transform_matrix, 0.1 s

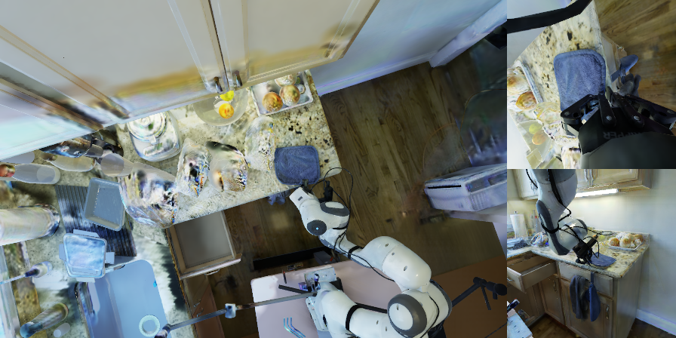R 548 -3 22, 49 -9 -87, -85 16 -49, 13. Camera 549 229 1424, 8 -2 -100, -21 -98 0
matrix: -0.180 -0.855 0.487 0.548 -0.984 0.157 -0.087 -0.003 -0.002 -0.494 -0.869 0.022; gripper: 0.013

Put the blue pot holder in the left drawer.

matrix: -0.179 -0.860 0.477 0.555 -0.984 0.157 -0.087 -0.004 0.001 -0.485 -0.875 0.041; gripper: 0.000
